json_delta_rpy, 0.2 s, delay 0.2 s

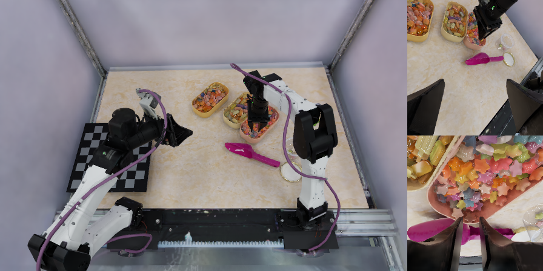R 358 -156 73, 9 -2 -100, -7 -100 1, 23. L 240 125 273, 63 -72 -29, -57 -68 47, 86. Camera -171 20 953, 49 3 -87, 1 -100 -4

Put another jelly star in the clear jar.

{"right": {"position": {"x": 0.1, "y": 0.3, "z": -1.4}, "grip": 0.26}}
